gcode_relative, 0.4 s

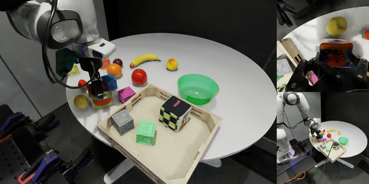R 456 -11 61, -1 0 -100, 48 88 0, 85. Camera 210 -436 461, 56 50 -66, 64 -77 -2

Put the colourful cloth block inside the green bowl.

G91 G1 X-2.0 Y0.3 Z-0.4 A0.0 B0.0 C0.0 S29.2
